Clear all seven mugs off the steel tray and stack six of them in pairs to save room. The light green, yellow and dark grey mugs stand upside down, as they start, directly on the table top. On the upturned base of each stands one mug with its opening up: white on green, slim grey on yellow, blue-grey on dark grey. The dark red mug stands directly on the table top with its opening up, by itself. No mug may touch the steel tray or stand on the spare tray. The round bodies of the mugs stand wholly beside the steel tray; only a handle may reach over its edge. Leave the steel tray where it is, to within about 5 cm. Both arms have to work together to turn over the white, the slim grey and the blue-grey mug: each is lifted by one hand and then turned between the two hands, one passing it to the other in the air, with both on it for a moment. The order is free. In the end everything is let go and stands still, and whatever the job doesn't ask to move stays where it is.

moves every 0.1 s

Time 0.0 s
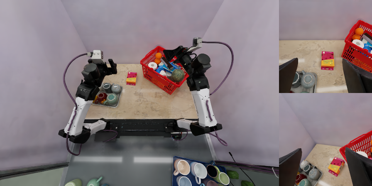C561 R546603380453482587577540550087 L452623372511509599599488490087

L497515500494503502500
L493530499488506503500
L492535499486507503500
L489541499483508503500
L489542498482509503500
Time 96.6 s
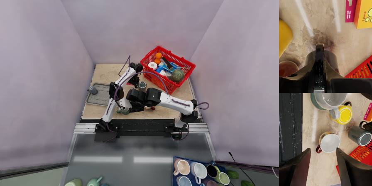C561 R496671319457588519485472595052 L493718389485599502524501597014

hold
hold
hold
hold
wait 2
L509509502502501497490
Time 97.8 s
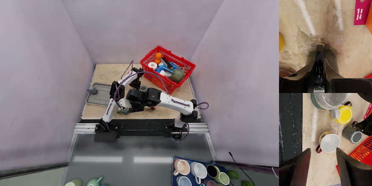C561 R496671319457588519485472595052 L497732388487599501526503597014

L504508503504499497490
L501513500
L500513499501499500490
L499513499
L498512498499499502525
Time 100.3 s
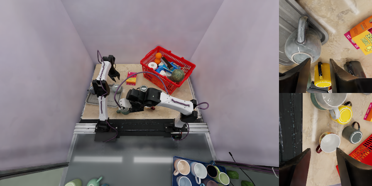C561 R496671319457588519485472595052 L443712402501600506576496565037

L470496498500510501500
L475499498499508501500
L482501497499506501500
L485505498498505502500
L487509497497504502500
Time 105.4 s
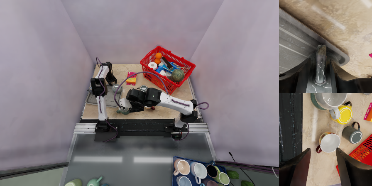C561 R496671319457588519485472595052 L433732399500600499582501557037

hold
hold
hold
hold
R503495500494502502500 L499500500500500500462
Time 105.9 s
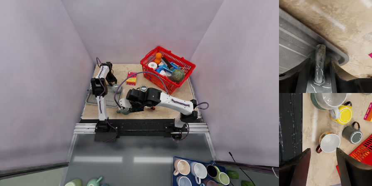C561 R496671319457588519485472595052 L433732400500600499582501557031

R505490500488504505500 L499500500500500500462
R508486501482506507500 L499499499500500500476
R510487501478508508500 L500500499499500499484
R510489500475509508500 L500500499500500499484
R509491499474509508500 L500500500500500499484
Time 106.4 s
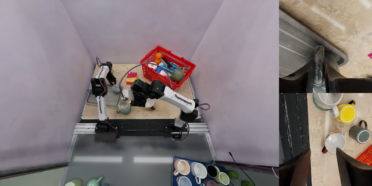C561 R498667323452587510495487599052 L433732400500600500582500557017

R507490499473509508500 L499487497505503498490
R506491500473508508500 L499474493510507497490
R504493499475507508500 L504461488514510496490
R502496498477506507500 L510450488517514496490
R500497497478505506500 L515439493521515496490
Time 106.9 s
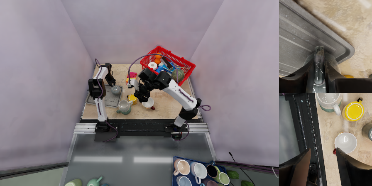C561 R503662328443582495510513599052 L433727394500600506585497552017

R499496499479504506500 L519435495522515495490
R499496503479505506500 L523438492521515494490
R500496504480505506500 L524444489519514494490
R500497505480505507500 L524448487518513494490
R499497505480504507500 L524448487519513494490
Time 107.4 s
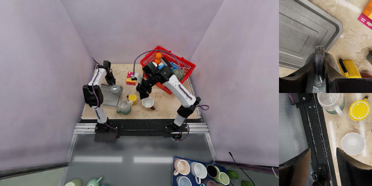C561 R504661334436576486518532593052 L439709388503597525591487539017

R498497506480504508500 L525448489519513494490
R497500509480505507500 L526447490521514494490
R497501511479505508500 L527446491522514494490
R497501511480505507500 L526451493521514494490
R495504516480505508500 L527450493522514494490
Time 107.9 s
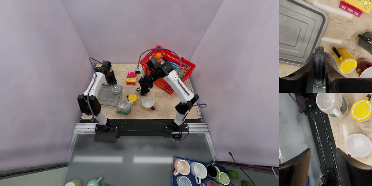C561 R505662341430569480524549584052 L447694381510591541595479523017

R493506520479505509500 L528450493523515493490
R493505518481504509500 L525456495521513494490
R491508524482504509500 L525455495522514494490
R488510528483504510500 L526455497524514494490
R487509529484504510500 L525458498523513494490
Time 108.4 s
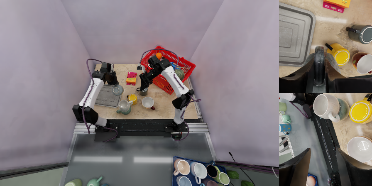C561 R505667352425561474528565571052 L454684374518582554596475507017

R487515531482505509500 L527455496525514493490
R487517531480506508500 L528452497527515493490
R488513525482505507500 L525456500526514493490
R487512521479506506500 L528454498528515493490
R487509517477507506500 L530452496530516493490
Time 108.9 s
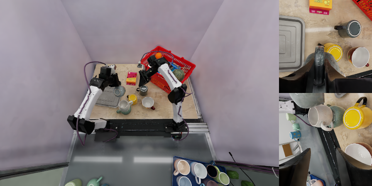C561 R502676364421554471533577554052 L460676368528571565595472489017

R486509511473508505500 L532450494533517493490
R487511508470509504500 L532447492535517492490
R486510503469509503500 L530446494536516492490
R486509498468509502500 L529446496537515492490
R486501491470508502500 L529449495537515492490
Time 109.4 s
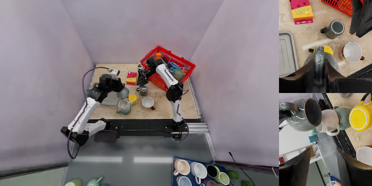C561 R498681367418546466538589526052 L470670358544552573590475464017

R487495486472507503500 L528451494535514492490
R489491488479505504500 L522453500530510492490
R490487486483503504500 L520451501528509491490
R490482484486502505500 L518452503527508491490
R491482481487501505500 L517455501526508491490
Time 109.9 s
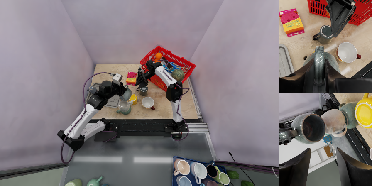C561 R496683366416541464542590503052 L476668353555539574583481448017

R492484480487501505500 L517455500524507491490
R493484484490500505500 L513454504522505491490
R494486487491500505500 L512454506521504491490
R495487489492500504500 L512455506520504491490
R497489489491500504500 L512456504520505490490
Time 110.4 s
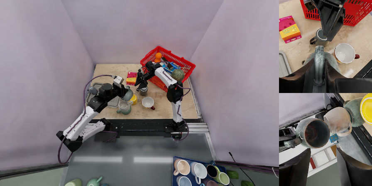C561 R495683364415538463543590494052 L479667351560533573580485442017

R497489488491500503500 L513455502519505490490
R498489488491500503500 L513454502519505490490
R498487488493500504500 L512454503518505490490
R498487488495499504500 L510455505517503490490
R498485489496499505500 L507457506516502490490
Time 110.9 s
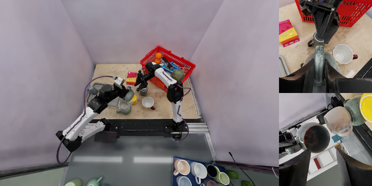C561 R494684364415538463545589488052 L480666349562529572578487439017

R498485489497498505500 L507458506516502491490
R498486489497498505500 L507459506516502491490
R499487489497498505500 L507459506515502491490
R499491492498498503500 L506460506514502490490
R499496496 L506464505513501491490
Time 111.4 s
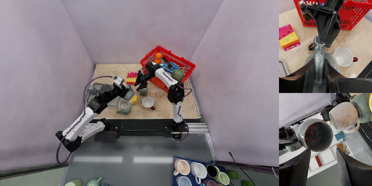C561 R494680362414533462541590487052 L481662350563524573577489437017

L505469505511501492490
L504474504508501494490
R500502501 L503481503506501495490
R500502501 L502486502504500497490
R500502501 L502490501503500498490
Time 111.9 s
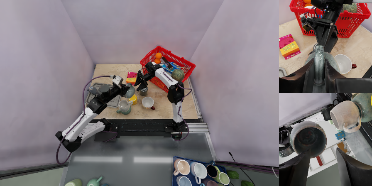C561 R494680361414533461541590486052 L482657351565515574576490436017

R500502501 L501493501
R499502502 L499496501
R499502502 L499497501
R499503502 L499498501
R500504502
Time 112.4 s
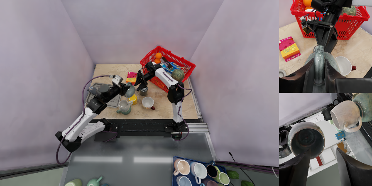C561 R494679361414533461540591487052 L482655351565513575576490435017

R500505501
R500504501 L500503500
R500504501 L500502500
R500504501
R500504501
